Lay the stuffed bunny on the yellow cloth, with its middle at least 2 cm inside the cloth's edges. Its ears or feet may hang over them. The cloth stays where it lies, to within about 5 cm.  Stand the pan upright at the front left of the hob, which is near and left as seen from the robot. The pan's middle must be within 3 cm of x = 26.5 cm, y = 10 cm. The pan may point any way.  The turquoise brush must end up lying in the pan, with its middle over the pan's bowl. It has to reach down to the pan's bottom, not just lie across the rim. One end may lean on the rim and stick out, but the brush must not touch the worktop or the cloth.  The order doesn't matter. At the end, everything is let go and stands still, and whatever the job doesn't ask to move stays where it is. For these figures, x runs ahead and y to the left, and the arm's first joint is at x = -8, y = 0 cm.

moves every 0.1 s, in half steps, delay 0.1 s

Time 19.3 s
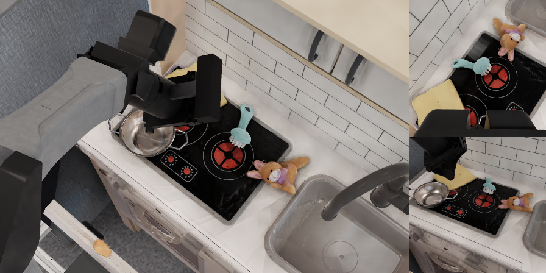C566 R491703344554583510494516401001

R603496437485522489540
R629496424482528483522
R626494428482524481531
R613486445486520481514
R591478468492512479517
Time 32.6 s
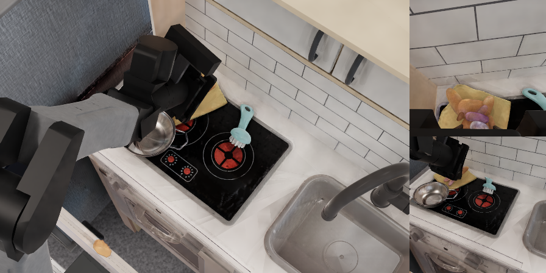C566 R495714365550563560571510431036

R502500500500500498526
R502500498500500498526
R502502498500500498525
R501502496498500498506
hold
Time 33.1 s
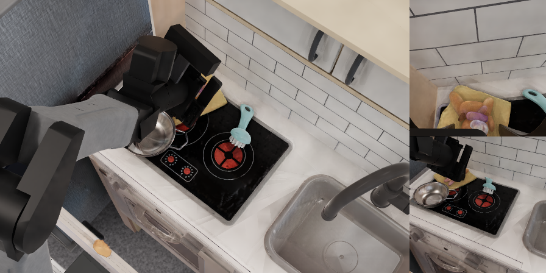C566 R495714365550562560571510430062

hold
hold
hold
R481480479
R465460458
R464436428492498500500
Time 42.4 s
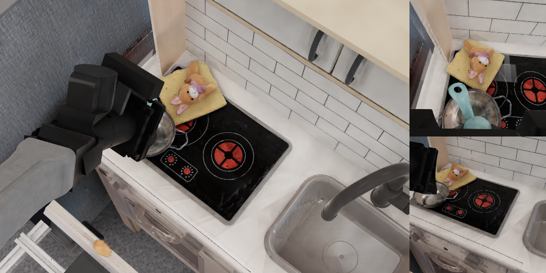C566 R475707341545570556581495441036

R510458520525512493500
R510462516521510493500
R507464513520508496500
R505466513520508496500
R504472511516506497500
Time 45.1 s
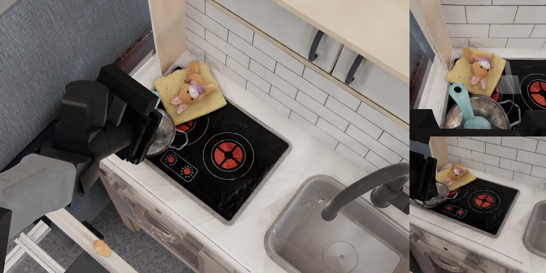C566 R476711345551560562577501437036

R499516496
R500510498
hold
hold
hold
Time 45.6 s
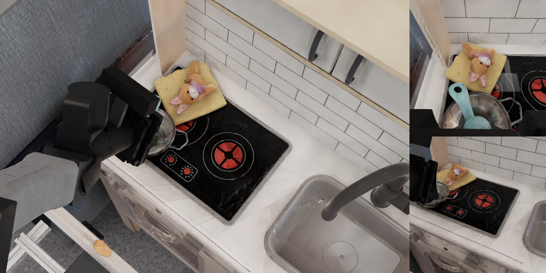C566 R476714344550561561577500437036

R500500498500500500514
R500500498500500500511
R500500498500500500508
hold
hold
hold
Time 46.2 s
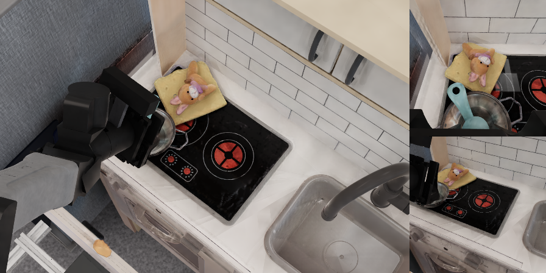C566 R476714344550561561577499437047

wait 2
R492468491
R484438481
R467410460497500503500
R457394444491502506500
R451410431480502512500
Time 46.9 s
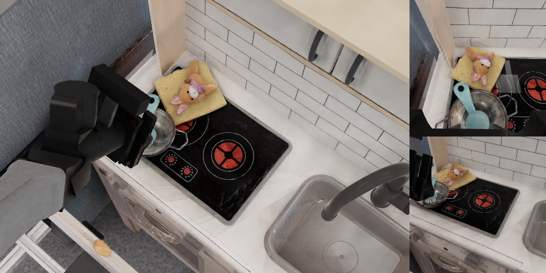C566 R472705342550560563578501437047

R448430419469502519500
R461458424455502528527
R473474432442502535527
R481488451453502530516
R481504459466500524500
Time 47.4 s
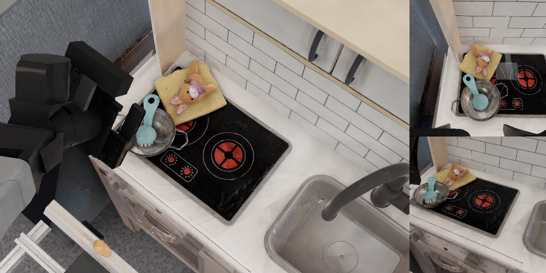C566 R466690336544572554578500437075

R481516457477498517500
R485512466483498514500
R490504482490498510500
R491500488494500509500
R494496493497500507500
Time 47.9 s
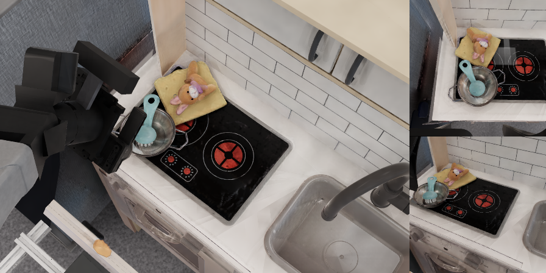C566 R464692331539580545578498437074

R498492500
R501492504
R501494504
hold
hold
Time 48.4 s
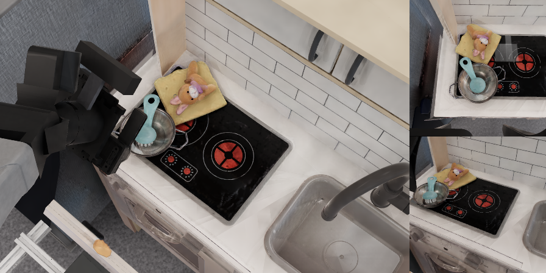C566 R463691330537582544578499437074

hold
hold
hold
hold
hold
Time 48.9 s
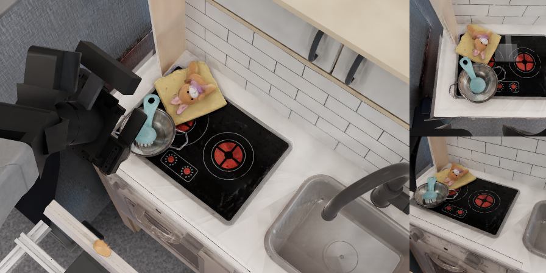C566 R463691330537582544578499437074

hold
hold
hold
hold
hold
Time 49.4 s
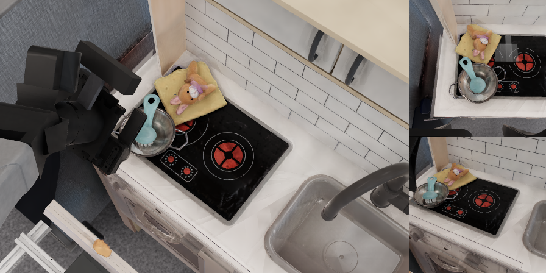C566 R463691330537582544578499437074

done
